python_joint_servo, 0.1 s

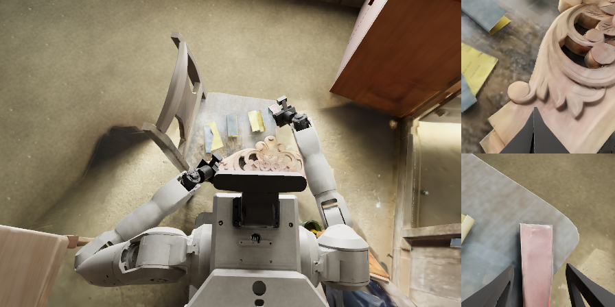R joints -12 -20 19 83 -6 -43 22, 664 -172 16, 60 35 -72, 51 -86 0, 53. L joints -15 49 -31 -122 31 36 -2, 374 120 52, 51 -49 -71, -69 -73 0, 0. Camera 34 50 1290, 31 1 -95, 2 -100 -1
right.servo_j([-0.209, -0.354, 0.324, 1.445, -0.111, -0.742, 0.388])
right.gripper.move(0.053)
left.servo_j([-0.259, 0.857, -0.541, -2.136, 0.540, 0.621, -0.030])
left.gripper.move(0.000)

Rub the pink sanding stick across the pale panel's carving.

right.servo_j([-0.206, -0.351, 0.320, 1.449, -0.114, -0.741, 0.379])
right.gripper.move(0.011)
left.servo_j([-0.258, 0.853, -0.550, -2.116, 0.533, 0.597, -0.027])
